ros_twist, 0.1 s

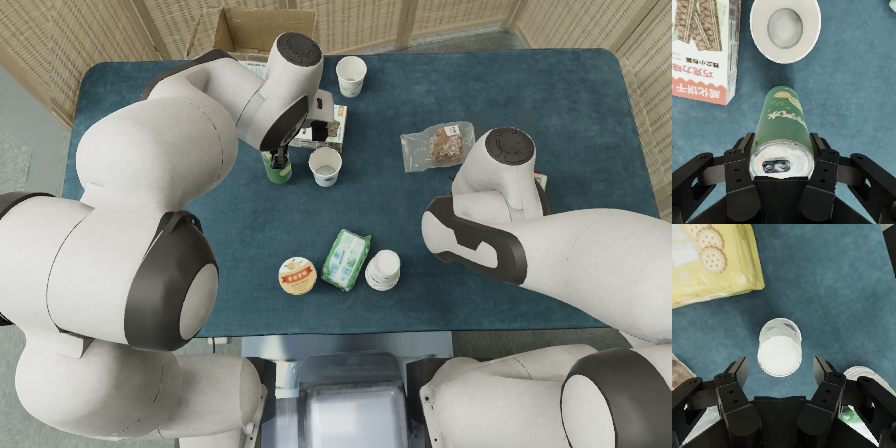R 339 -231 117, 0 0 -100, -90 44 0, 67. L 482 144 148, -1 23 -97, -100 -6 0, 53. Camera 17 15 1063, 31 0 -95, 0 -100 0

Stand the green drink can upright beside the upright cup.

right_twist: {linear: {x: 0.004, y: 0.003, z: -0.026}, angular: {x: 0.00, y: 0.00, z: 0.00}}
right_gripper: {position: 0.067}
left_twist: {linear: {x: 0.000, y: -0.002, z: -0.026}, angular: {x: 0.00, y: 0.00, z: 0.00}}
left_gripper: {position: 0.041}
